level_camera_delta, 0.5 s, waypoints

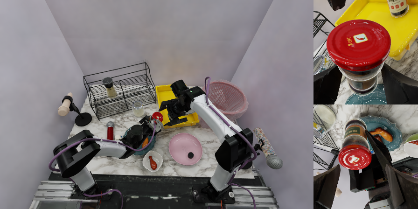R 40 635 429, -33 92 20, 33 32 -89, 81. L -20 710 453, 55 11 83, 71 47 -53, 65. Camera 846, 0 78 63, 100 0 0

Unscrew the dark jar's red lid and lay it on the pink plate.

R488483506504499505500 L500493499501500498460
